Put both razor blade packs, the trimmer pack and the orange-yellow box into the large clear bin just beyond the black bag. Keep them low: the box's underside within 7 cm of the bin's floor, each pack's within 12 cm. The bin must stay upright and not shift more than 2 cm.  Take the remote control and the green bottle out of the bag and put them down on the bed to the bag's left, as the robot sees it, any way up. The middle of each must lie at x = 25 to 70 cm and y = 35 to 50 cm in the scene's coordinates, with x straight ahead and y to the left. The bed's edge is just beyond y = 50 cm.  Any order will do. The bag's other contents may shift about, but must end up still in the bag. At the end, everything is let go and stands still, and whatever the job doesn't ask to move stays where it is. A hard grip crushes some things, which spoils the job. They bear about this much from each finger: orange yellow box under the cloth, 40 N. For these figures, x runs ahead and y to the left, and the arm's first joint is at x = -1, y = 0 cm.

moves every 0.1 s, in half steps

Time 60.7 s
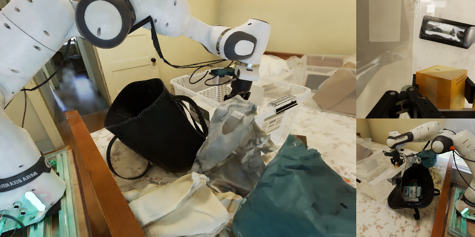C530 R555595413486599500580512559057e456501367

R551662542513504494490
R543640537513504494490
R539624533514504496490
R531602528512504497490
R529586525514504496490
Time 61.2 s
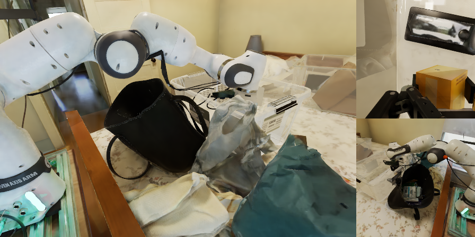C530 R558617415486599499580511559057e461518369

R526566524514504496490
R523552523514504496490
R521534523512504497490
R520526521512504497490
R517520520512504497526
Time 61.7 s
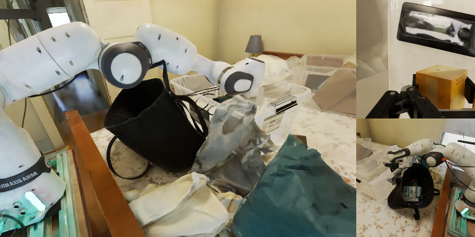C530 R560622416487599500580510559057e461524369

R516520518513504499526
R513520518513504499526
R513522518512504500518
R513520513511502498510
R511516510506500499500
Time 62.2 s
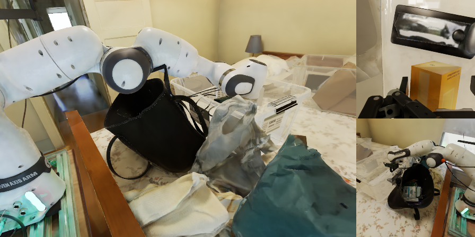C530 R561624417487599504581508558083e462526368

R507508508
R503500505
R500496504
R498496501
R496496498
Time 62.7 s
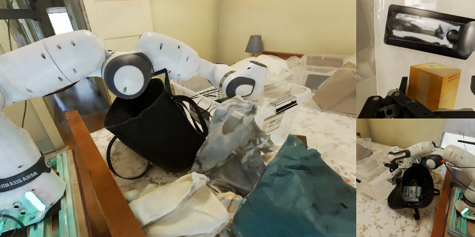C530 R562625418489599506581506558084e462529368

R493498497
R493500497
R493500497
R493498497
R493498497
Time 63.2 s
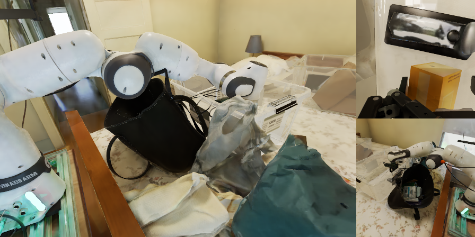C530 R562625418488599506581506559084e462529368

R495498496
R496498498
R496498498
R498498497
R498498497
R498498497
R498498497
R498498497
R498498497
R498498497
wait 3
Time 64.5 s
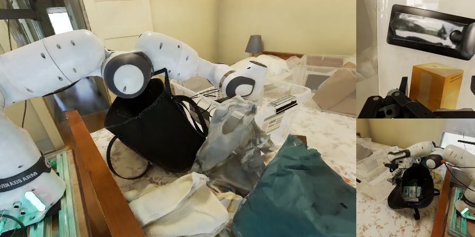C530 R561625418488599505581507559084e462529368

hold
hold
hold
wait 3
R501488502
R499474503
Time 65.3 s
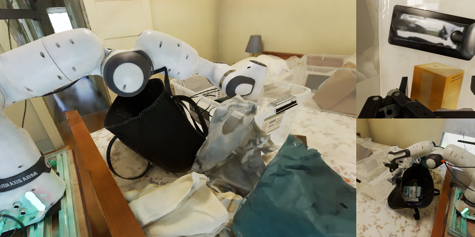C530 R561624418487599505581507559084e462527368

R495442503500496500500
R491414505
R485378507499492503500
R478354506498488504500
R471338506498484504500
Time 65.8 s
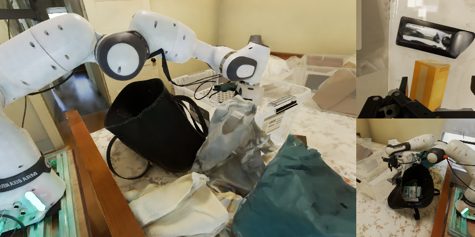C530 R561606420488599505578506562084e460516368

R465332505497482502500
R453338500497482499500
R444344497496480498500
R427356491500480496500
R412364486499478494500
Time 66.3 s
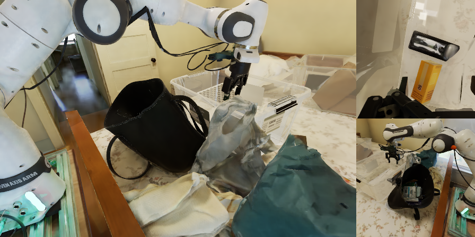C530 R554574423489599506571504570084e452494367

R389376479501478490500
R374384474503476486500
R354398472506474482500
R337412466507472481500
R318432463506472482500
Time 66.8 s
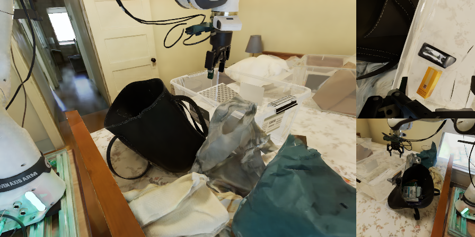C530 R534549421497599510561494579084e430466359

R306450459504470484500
R302468459503468482500
R309468464505468478500
R320474467506468475500
R329478466507468473500
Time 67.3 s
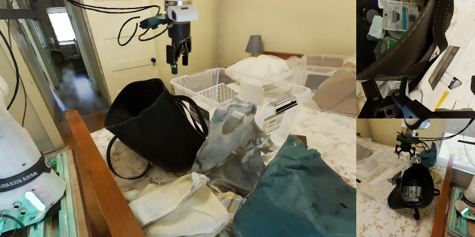C530 R498542415501599514545487588084e400451343

R343502465508468471500
R354520465510466470500
R375548468511468472500
R392566472514472473500
R421590482512476477500
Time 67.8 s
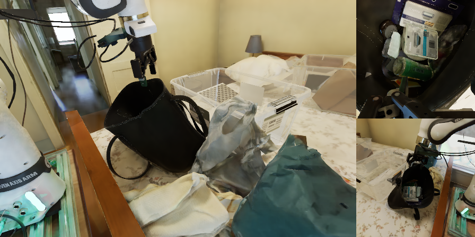C530 R471551408509598520526478594084e377450327

R443608488508478479500
R472626501505482481500
R495638510502484485500
R515634524500486488500
R531632532498488492500
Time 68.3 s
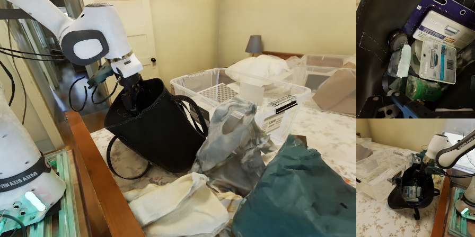C530 R461576404514596524515474595084e378450327

R543614540497492495500
R550598540496492498500
R550572540498494497500
R551548542500494496500
R548524541500496496500
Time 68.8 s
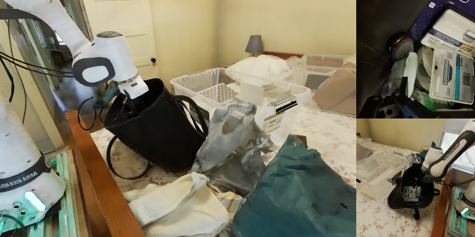C530 R462592405513597522513476596084e392449340

R544508538501496495500
R542500538501496495500
R538496535501496495500
R535496535501496495500
R535496535501496495500
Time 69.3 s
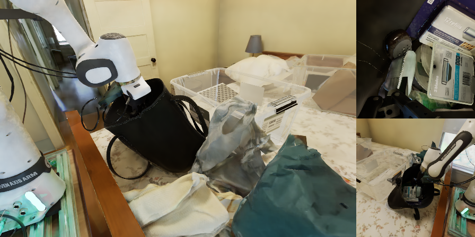C530 R464592407513597522513476596084e395450342

R532498530501496495500
R524500520
R514502512
R506502506
hold
